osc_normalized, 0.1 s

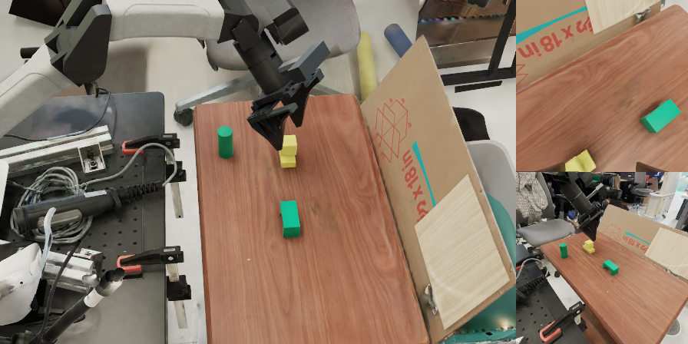R 563 104 100, 50 -41 -76, -55 -83 8, 74. Camera 452 -809 1009, 4 67 -74, 100 -6 0

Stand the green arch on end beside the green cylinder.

[-0.018, -0.032, -0.018, -0.056, -0.028, -0.085, -0.99]
